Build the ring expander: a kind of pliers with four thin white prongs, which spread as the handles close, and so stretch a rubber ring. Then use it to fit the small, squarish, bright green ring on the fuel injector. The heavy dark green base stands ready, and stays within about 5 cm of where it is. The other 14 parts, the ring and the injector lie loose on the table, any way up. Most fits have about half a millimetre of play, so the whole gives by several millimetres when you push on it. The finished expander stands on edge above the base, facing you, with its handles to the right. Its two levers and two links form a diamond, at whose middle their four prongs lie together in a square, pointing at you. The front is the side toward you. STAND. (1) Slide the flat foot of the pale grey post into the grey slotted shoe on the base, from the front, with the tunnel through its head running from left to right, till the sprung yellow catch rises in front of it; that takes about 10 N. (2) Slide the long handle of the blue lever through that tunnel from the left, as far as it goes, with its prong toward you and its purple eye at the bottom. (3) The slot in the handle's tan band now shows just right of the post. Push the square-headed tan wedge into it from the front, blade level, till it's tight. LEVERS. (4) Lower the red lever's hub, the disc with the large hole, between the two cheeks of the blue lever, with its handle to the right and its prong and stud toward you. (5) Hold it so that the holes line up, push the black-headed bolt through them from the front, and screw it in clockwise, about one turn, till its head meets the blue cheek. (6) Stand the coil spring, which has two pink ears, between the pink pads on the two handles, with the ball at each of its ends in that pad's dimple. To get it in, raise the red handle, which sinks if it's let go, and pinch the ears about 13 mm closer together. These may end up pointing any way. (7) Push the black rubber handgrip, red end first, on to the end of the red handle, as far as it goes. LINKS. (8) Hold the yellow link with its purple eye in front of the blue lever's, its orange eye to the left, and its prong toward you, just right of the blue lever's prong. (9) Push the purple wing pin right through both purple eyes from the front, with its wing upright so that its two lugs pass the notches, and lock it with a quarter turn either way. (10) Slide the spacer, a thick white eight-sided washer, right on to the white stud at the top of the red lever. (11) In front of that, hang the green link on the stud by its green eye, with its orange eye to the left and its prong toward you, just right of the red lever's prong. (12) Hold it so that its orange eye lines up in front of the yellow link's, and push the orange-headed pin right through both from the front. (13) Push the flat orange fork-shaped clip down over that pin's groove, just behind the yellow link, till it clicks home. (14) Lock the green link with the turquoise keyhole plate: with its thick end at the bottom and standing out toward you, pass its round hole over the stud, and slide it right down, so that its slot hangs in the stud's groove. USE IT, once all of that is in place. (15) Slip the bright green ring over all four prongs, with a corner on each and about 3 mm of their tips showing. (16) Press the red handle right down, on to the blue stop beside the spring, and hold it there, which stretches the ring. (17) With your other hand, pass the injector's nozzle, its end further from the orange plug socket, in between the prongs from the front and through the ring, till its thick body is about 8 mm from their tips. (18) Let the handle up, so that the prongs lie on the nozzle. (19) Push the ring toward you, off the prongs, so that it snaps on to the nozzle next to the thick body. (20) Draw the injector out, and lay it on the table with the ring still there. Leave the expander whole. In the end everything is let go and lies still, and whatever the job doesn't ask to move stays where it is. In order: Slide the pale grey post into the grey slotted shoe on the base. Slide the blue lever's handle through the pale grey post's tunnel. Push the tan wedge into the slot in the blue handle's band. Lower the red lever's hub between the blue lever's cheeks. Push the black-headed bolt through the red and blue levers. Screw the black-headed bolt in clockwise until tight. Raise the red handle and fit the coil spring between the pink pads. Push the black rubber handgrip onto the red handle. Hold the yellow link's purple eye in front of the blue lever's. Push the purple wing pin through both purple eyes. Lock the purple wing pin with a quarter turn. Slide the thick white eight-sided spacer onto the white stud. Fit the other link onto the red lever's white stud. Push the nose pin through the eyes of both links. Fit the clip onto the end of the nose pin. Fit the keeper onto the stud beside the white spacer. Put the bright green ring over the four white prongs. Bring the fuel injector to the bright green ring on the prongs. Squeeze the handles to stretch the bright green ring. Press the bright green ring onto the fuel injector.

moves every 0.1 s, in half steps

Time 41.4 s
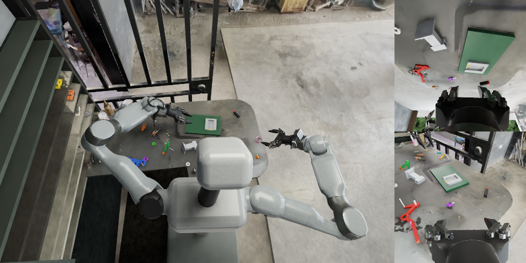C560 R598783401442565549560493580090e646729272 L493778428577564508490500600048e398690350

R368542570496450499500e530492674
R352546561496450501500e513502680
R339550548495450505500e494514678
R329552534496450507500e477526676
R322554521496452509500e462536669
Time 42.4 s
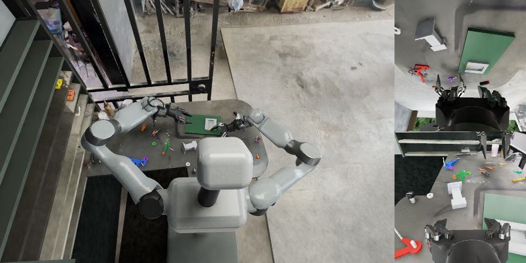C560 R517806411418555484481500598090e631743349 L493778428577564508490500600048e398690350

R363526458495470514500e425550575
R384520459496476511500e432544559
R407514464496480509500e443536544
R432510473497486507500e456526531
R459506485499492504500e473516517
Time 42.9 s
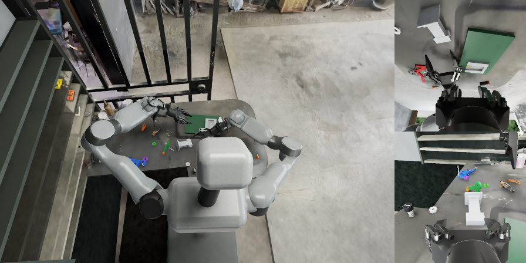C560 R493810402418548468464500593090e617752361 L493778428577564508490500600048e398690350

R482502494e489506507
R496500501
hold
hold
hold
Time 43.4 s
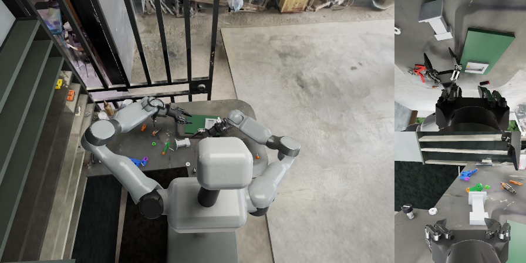C560 R492810402418547467463500593090e616753362 L493778428577564508490500600048e398690350

R489500507500502502460 L494494499
R482500510500504502460 L485488499
R478500509500504500469 L482486500
R479498507500504500488 L484490500
R479498507 L485492499
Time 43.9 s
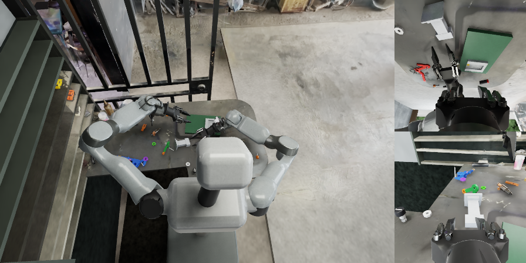C560 R488810404417547470466500594050e614753363 L491775428577563508490500600048e397690348

R481498507 L485492499
R483498508500502500500 L485494499
R485498508 L487494499
R489498507 L492498500
R489498507500502500500 L492498500
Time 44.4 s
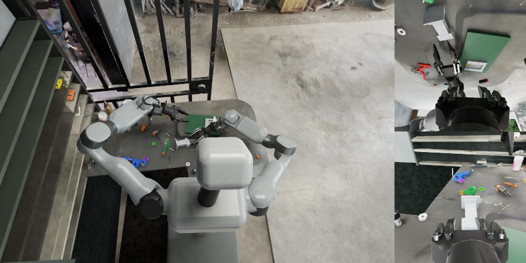C560 R485810405417547470466500594049e612754365 L488773428577563508490500600048e395689346

R491498506 L489498498
R491498504500504502500 L490496500
R489498505 L492496500
R490498500 L492496500
R490498502 L491498498
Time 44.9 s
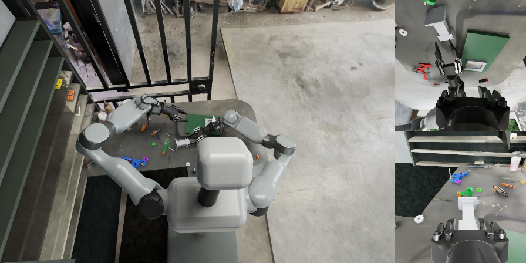C560 R483810406416547472468499595049e612754365 L487772428577563508490500600048e395689345

R491498504 L489498498
R491498506 L491498498
R489498507500504500500 L492498500
R489498507 L492498500
R490498502 L490498500
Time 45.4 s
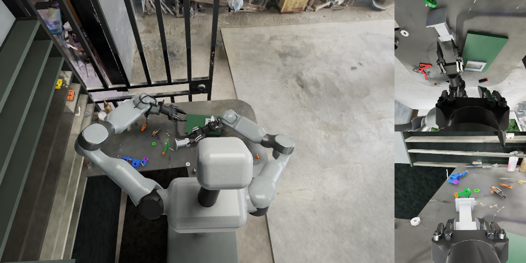C560 R481810408416547474470499595049e610755366 L485771427577563508490500600048e394689344

R490498502 L492498500
R495498503 L494500499
R497498503
hold
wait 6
R485510495
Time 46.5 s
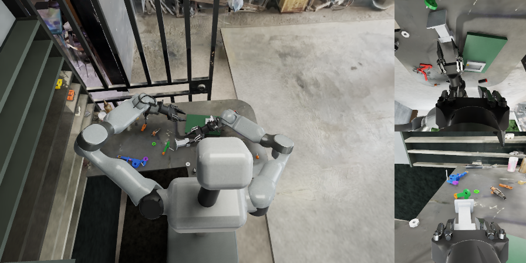C560 R479810408415547474470499595049e609755366 L484770427577564508490500599048e394688344

R467518491
R459524483500500500500
R461526480
R473522482
R480516484
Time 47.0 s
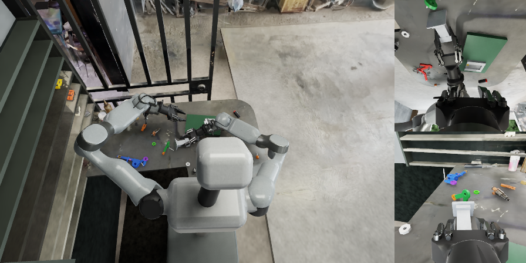C560 R471814406415546475471499596049e605758368 L484770427577564508490500599048e394688344

R490510492
R497506495
R501504498500500500460
R501504498500500500460
R501504498500500500462
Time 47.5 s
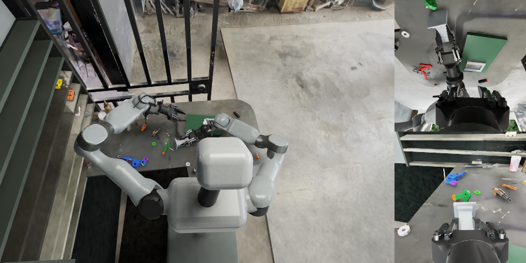C560 R470814405415546475471499596032e605758368 L484770427577564508490500599048e394688344

R501504498500500498469
R501504498500500498469
R501504498500500500469
R501480498
R501456498
R500452500
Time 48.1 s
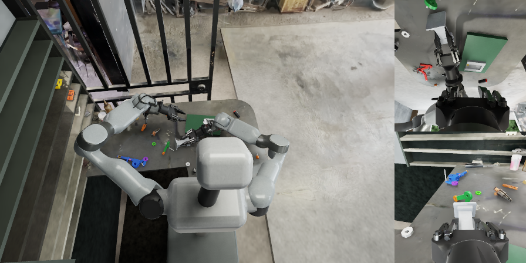C560 R471812405416547475471500596032e606757368 L484770427577564508490500599048e394688344

R497458505
R497478503
R496486501
R496486501
R496486501
R496486501
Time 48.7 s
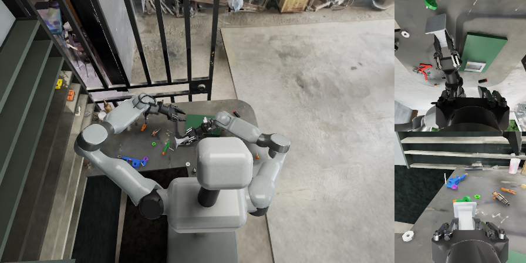C560 R470808405415547475471499596032e606756368 L484770427577564508490500599048e394688344

R498490500
R500496500
hold
hold
R509496504512500497490
R520496506523500493490
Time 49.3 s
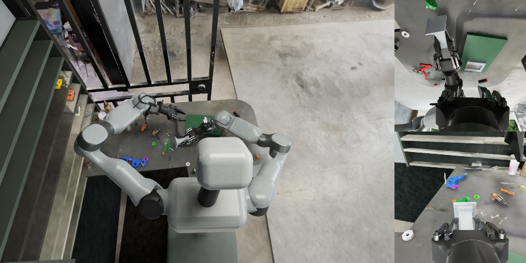C560 R471807406416549477471494595032e608754368 L484770427577564508490500599048e394688344

R530494507533498490490
R535494508536496487490
R537492508536496487490
R535492508538496487490
R537494508537496483490
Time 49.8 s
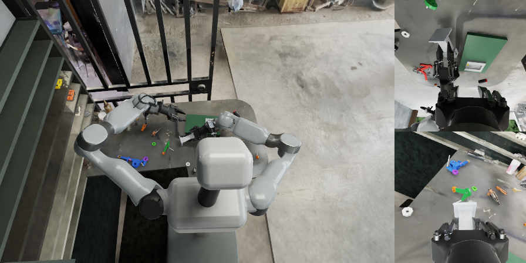C560 R480806408423563493465467588032e616747364 L484770427577564508490500599048e394688344

R536492506535494484490
R535490508535492484490
R535492510535494482490
R535492510534494480490
R535492508532492480490
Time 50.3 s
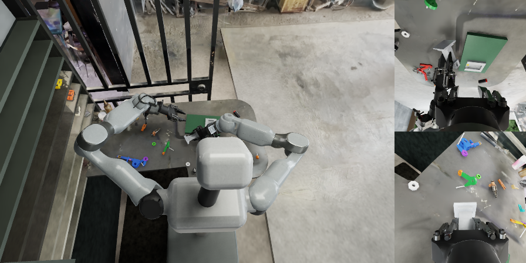C560 R488805410433574509454450574032e621739362 L484770427577564508490500599048e394688344

R535492508532490480490
R535494510532490478490
R535494510529490477490
R535494510529490475490
R535496510529490475490
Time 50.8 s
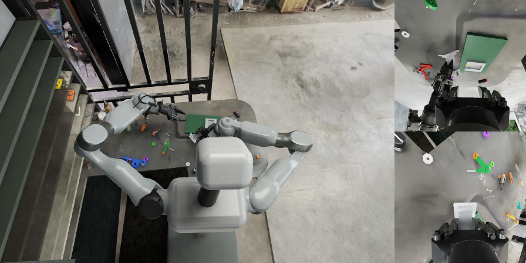C560 R498803413450582527435444552032e622731361 L484770427577564508490500599048e394688344

R533496509529488475490
R533496509527488473490
R533496511526488471490
R531498511524488472490
R531500509524488470490
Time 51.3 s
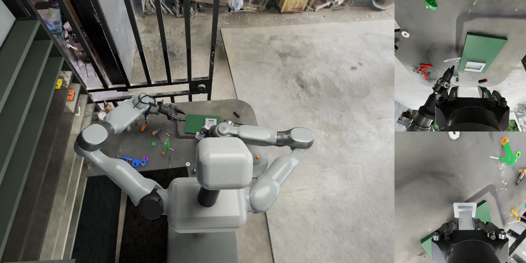C560 R508803416468585542418453532032e620723363 L484770427577564508490500599048e394688344

R531502509524488470490
R529502508521488468490
R531506509519488467490
R527508510519488467490
R514506505512492481490
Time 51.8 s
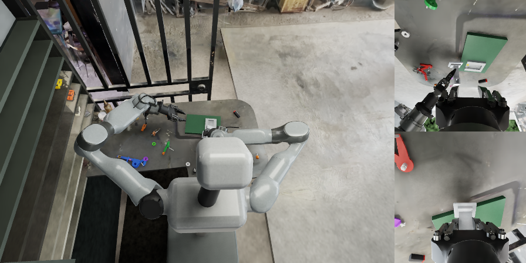C560 R516804418487583554405474517032e614716368 L484770427577564508490500599048e394688344

R509508504510492483490
R516510508511492479490
R515514505510494479490
R505506503506496488490
R503506503506496490490e472472513
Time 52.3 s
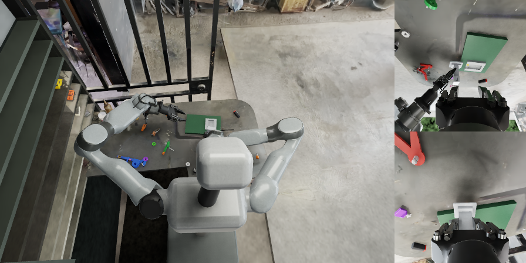C560 R519806419496581559402486511032e608713371 L484770427577564508490500599048e394688344

R505508505506496488490e468468514
R505508503505496486490
R503506505506496488490
R504506509506496490490
R506506507504498493490
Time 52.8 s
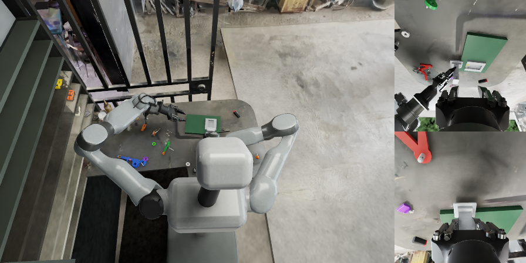C560 R521809419501579562400496507032e602709373 L484770427577564508490500599048e394688344

R503504505504500493490e473476508
R502504508504498493490e471472507
R500500508
R501500506
R499500506
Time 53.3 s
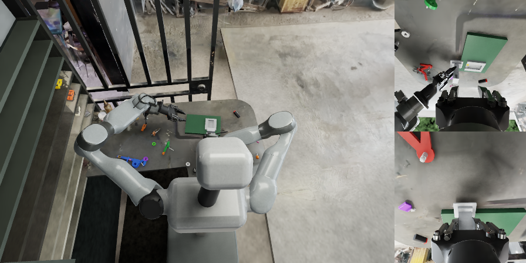C560 R521809419503578563400499506032e598705375 L484770427577564508490500599048e394688344

R499500504
R499500506
R499500506
R499498504
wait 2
R500500508
R497500515500502500490
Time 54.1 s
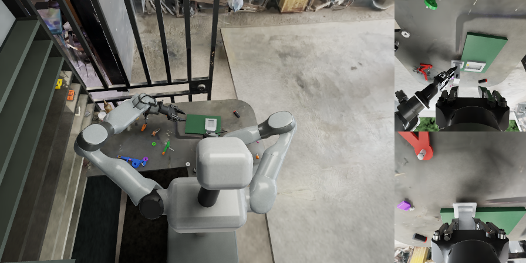C560 R521809420503577563400499506032e598705375 L484770427577564508490500599048e394688344

R500500518
R499500515
R501502512e490486500
R500502510e490484500
R503500512
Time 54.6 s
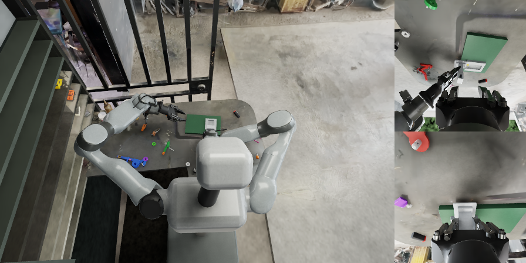C560 R521809424504577563400499507032e597704375 L484770427577564508490500599048e394688344

R502500510
R502500510
R500500508
hold
hold
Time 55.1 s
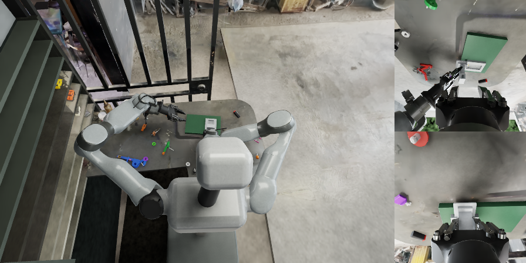C560 R521809426504577563400499507032e597704375 L484770427577564508490500599048e394688344

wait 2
R500500500500500500514
R500500500500500500509
R500504492500500500507
R501508485
R501514479
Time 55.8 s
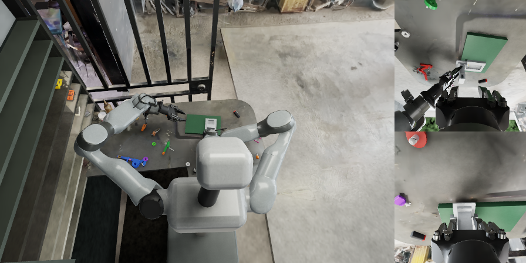C560 R521809425504577564400499507040e596704375 L484770427577564508490500599048e394688344

R500516475
R500516475
R500512482
R502508489500500498480
R503504495500500498480
